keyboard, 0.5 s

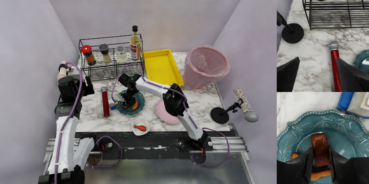R -78 825 369, -43 84 -34, -61 1 79, 32. L -303 623 394, -12 44 89, 99 0 14, 72. Camera 852, 0 87 49, 100 0 0

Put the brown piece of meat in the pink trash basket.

R> d41 r58 w15 e11 j1 x32
